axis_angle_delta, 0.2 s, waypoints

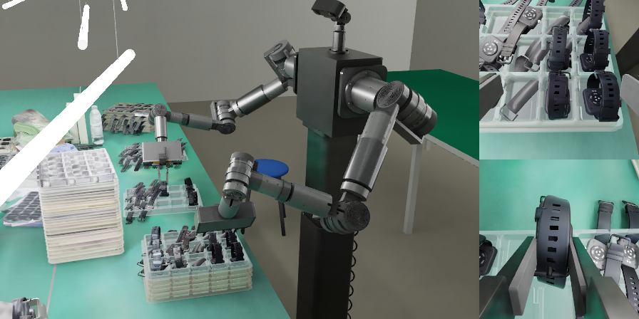R 567 -283 116, 12 63 -77, 98 -19 0, 20. L 534 323 193, -8 -70 -71, -99 11 1, 80. Camera 936 1619 903, -32 -88 -34, -94 34 0

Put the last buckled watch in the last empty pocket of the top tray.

right position: 0.7 3.1 0.5; rotation: 0.99 0.11 0.07 0.5; gripper: 1.3
left position: 0.0 0.0 0.0; rotation: 0.53 0.70 0.48 0.1; gripper: 8.0
